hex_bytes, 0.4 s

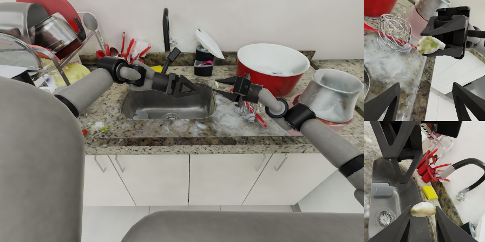R 110 345 494, -88 7 47, 28 -73 62, 27. L 33 350 478, 95 31 2, 20 -55 -81, 60. Base. Camera 532, -1 72 70, 100 2 0

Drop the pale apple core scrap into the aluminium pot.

7219E265580E75A8EFBF57637275BF8B470685A534800800800
